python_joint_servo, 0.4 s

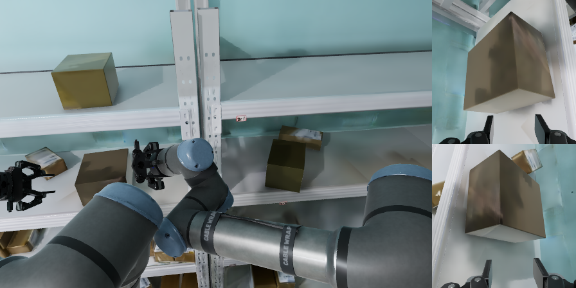R joints -28 -99 -98 -18 79 -61, 495 250 154, 54 62 -57, 63 16 76, 48. L joints -18 -78 -107 -101 35 174, 445 532 135, 73 -39 -56, -65 -12 -75, 47. Camera -181 -5 696, 83 4 -55, 3 -100 -2
right.servo_j([-0.482, -1.736, -1.716, -0.314, 1.377, -1.060])
right.gripper.move(0.048)
left.servo_j([-0.315, -1.361, -1.862, -1.758, 0.618, 3.037])
left.gripper.move(0.047)

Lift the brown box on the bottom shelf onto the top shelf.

right.servo_j([-0.508, -1.811, -1.684, -0.300, 1.406, -1.053])
right.gripper.move(0.047)
left.servo_j([-0.343, -1.356, -1.957, -1.567, 0.626, 2.931])
left.gripper.move(0.046)
